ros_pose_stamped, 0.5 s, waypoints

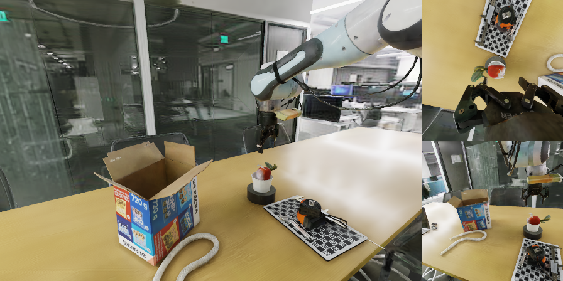R 710 -101 235, 0 -1 -100, -36 93 0, 88. Camera 58 430 526, 88 -38 -29, -40 -92 -2
pose: {position: {x: 0.7100, y: -0.1008, z: 0.2352}, orientation: {x: 0.185, y: -0.983, z: 0.002, w: 0.003}}
gripper: {position: 0.0878}

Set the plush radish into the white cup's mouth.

finished: true
